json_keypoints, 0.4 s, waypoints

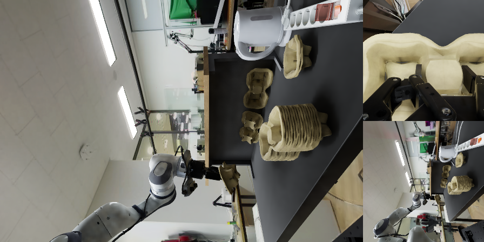R 453 170 196, -24 -3 -97, 69 70 -19, 57. Camera -30 -588 298, 73 68 11, 7 9 -99
{"arm": {"points": [481.2, 174.4, 312.8, 426.6, 143.4, 203.6, 479.4, 197.5, 189.0]}}

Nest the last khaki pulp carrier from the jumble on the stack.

{"arm": {"points": [457.3, -26.8, 309.0, 398.1, -24.0, 203.0, 417.7, 7.5, 199.5]}}
